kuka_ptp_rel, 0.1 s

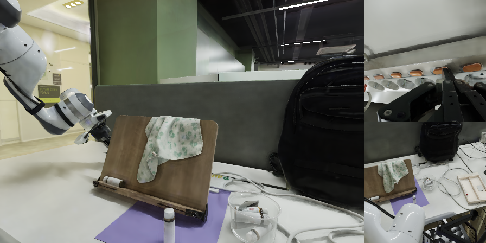R joints 54 67 -32 -72 -9 138 67, 714 307 55, 40 -42 -81, 41 88 -25, 0. Camera 82 -327 316, 89 44 -12, 45 -89 1

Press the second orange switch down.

PTP_REL {A1 0.33, A2 -1.60, A3 -0.25, A4 -0.72, A5 -0.11, A6 -0.74, A7 -0.60}
GRIP(0.5)
